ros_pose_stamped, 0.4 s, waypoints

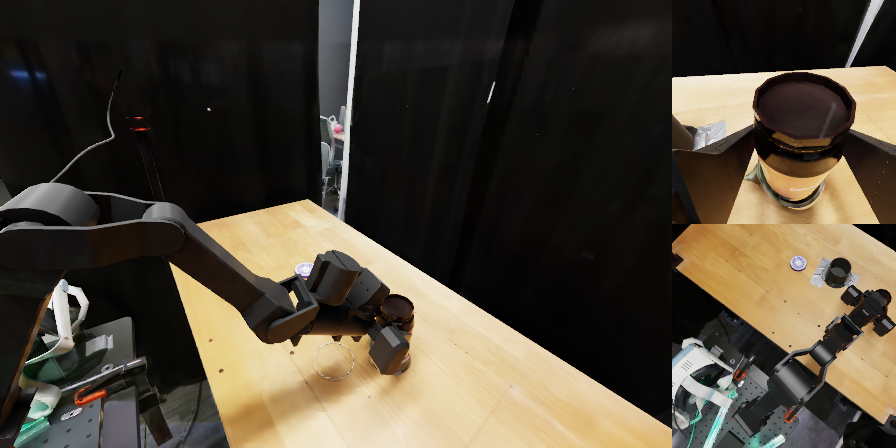R 553 -68 91, 90 -12 -43, -12 -99 3, 66. Camera 248 -321 485, 49 74 -46, 85 -53 4
pose: {position: {x: 0.5531, y: -0.0677, z: 0.0906}, orientation: {x: 0.844, y: -0.042, z: 0.533, w: 0.044}}
gripper: {position: 0.0658}

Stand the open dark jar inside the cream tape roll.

pose: {position: {x: 0.5510, y: -0.0695, z: 0.0843}, orientation: {x: 0.851, y: -0.046, z: 0.521, w: 0.039}}
gripper: {position: 0.0253}
